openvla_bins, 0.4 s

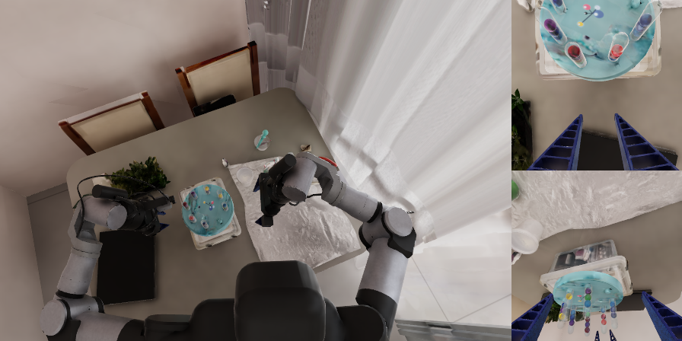R 3 117 1137, -34 36 87, 6 93 -37, 103. L -305 164 1163, 42 18 89, 37 86 -35, 41. Camera 1330, -2 -37 -93

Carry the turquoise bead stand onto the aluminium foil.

116 128 141 128 128 121 255 132 127 135 125 121 137 3
